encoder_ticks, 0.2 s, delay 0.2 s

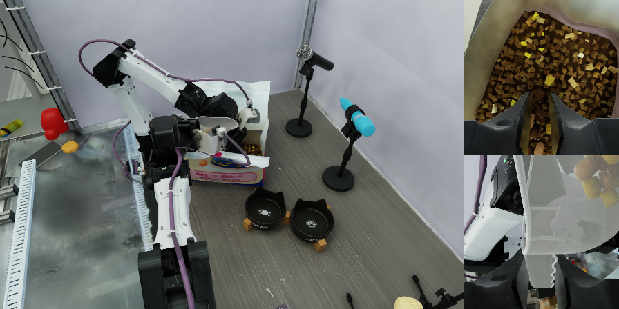R joints 81 71 55 5 20 85, 84 117 315, 46 87 -19, 4 -23 -97, 26. L joints -37 72 44 -21 -21 -22, 281 153 116, 70 -8 -71, -12 -99 0, 16. Camera 8 -529 843, 24 65 -72, 94 -34 0
2974,2861,2670,2107,2271,3017,26,1629,2873,2553,1807,1808,1798,16

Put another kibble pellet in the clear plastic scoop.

2974,2861,2670,2107,2271,3017,0,1634,2878,2550,1814,1813,1803,15
